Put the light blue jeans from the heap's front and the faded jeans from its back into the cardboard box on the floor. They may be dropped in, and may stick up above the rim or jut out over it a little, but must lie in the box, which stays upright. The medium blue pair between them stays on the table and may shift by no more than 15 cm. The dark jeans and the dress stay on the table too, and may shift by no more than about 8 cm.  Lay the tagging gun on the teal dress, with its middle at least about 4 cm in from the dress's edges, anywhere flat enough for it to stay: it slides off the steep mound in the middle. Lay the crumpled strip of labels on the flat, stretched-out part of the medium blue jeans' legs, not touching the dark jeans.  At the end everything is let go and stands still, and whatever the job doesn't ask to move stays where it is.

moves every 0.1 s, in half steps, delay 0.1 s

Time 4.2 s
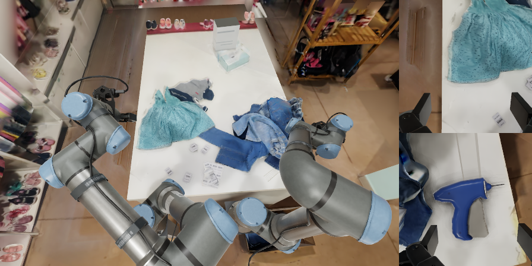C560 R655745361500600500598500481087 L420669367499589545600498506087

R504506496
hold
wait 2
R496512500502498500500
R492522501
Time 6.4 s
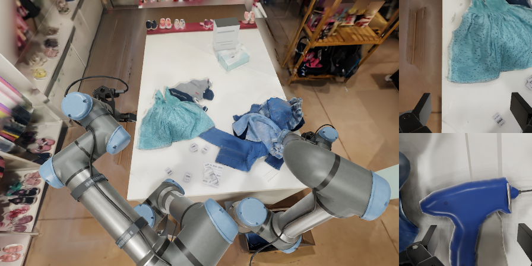C560 R651766362500600500599500484086 L420669367499589545600498506087

R500500500500500500460
R500498500500500500460
R500498500500500500460
R500498502500500500460
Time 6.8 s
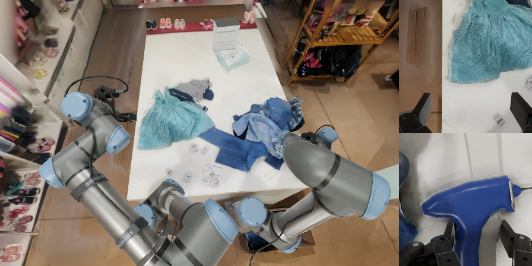C560 R651766362500600500599500485053 L420669367499589545600498506087

R500498500500502500460
R500498500500500500460
hold
hold
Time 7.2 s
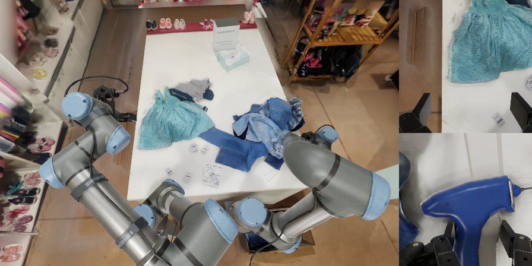C560 R651766362500600500599501485053 L420669367499589545600498506087

hold
hold
R502454496
R503408494
R501372492
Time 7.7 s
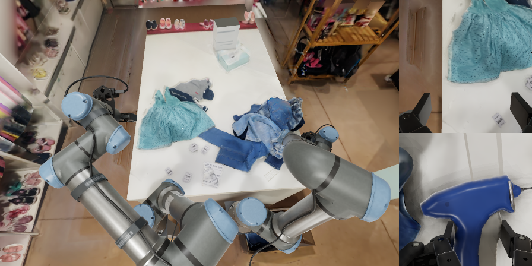C560 R651759361499600500599501484052 L420669367499589545600498506087

R495374492
R477384490500494498490
R461392492500486498490
R443410490500472500490
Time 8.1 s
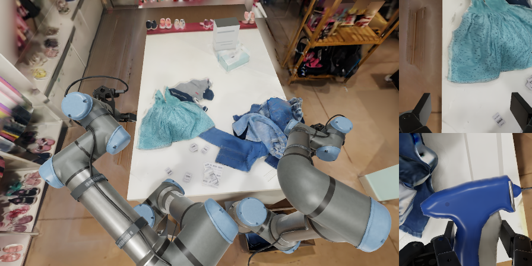C560 R647737359500600499599500488052 L420669367499589545600498506087

R435418491502462500490
R421430491502456500490
R410434490500456500490
R406438490500458500490
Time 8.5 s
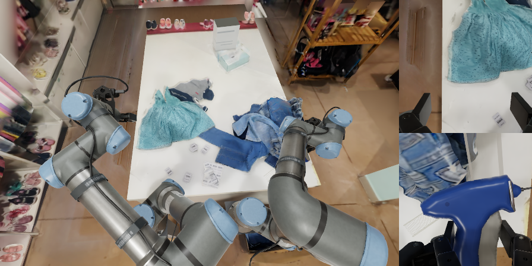C560 R633723357500600500599500513052 L420669367499589545600498506087

R406436490500458500490
R406436488500458500490
R406436488500456500490
R406434490502458500490
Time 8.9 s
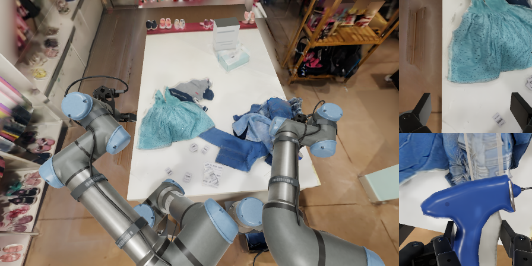C560 R616712355500600500592500539052 L420669367499589545600498506087

R406434490502458500490
R441458494500474500490
R476482499500488500490
hold
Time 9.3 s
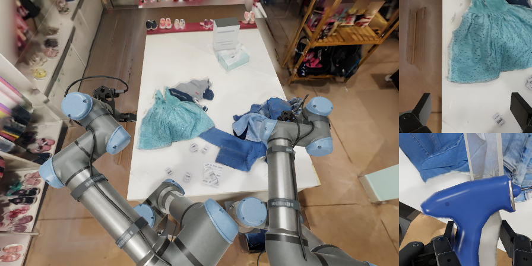C560 R604704353500600500583500555052 L420669367499589545600498506087

hold
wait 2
R497496512
R488492538498494502490
R470486578498490504490
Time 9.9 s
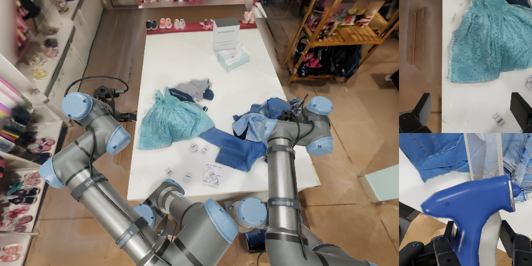C560 R603703356500600500583500556052 L420669367499589545600498506087

R449486618497484506490
R424488653495480507490
R399496680493476509490
R369508697493474509490
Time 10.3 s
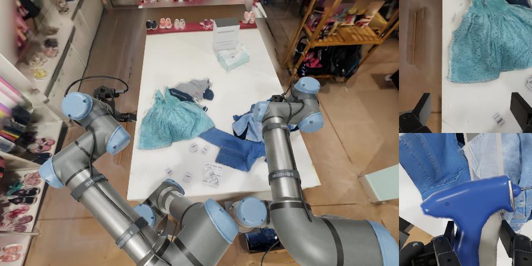C560 R591701381495600497575506566052 L420669367499589545600498506087

R337526705491472509490
R307548706491470509490
R284570693489470509490
R265588672489472507490
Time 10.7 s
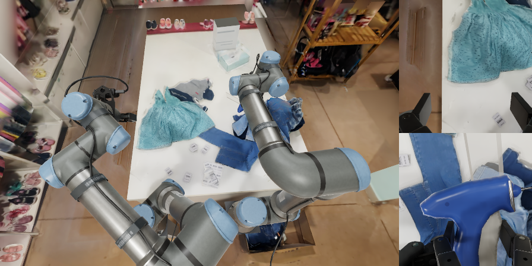C560 R558708419491599490561514578052 L420669367499589545600498506087

R254604646489472507490
R255616615489472505490
R268620584490474505490
R289614557490478503490
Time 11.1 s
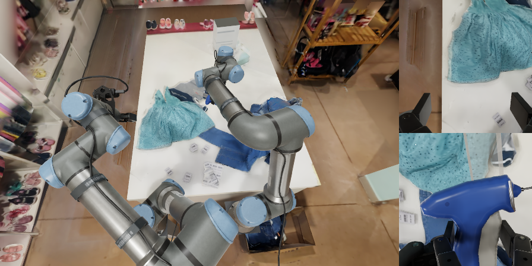C560 R513728442490598481546522586052 L420669367499589545600498506087

R325602533492484503490
R365582517492488503490
R418552505496492500490
R464522502
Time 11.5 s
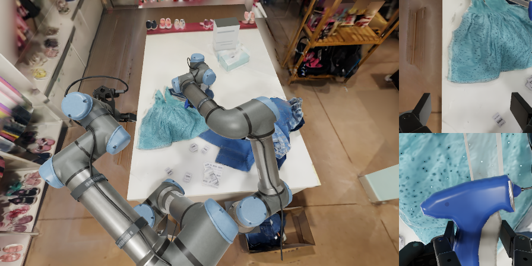C560 R487743447490597476538526589052 L420669367499589545600498506087

R492506501
hold
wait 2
R500514500
R500526500
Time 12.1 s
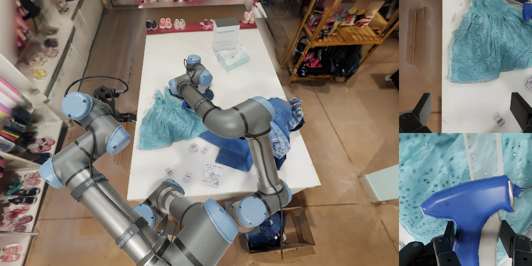C560 R486744447490597476537526589052 L420669367499589545600498506087

R500534498
R500534498
R500526498
R500514498500500500523
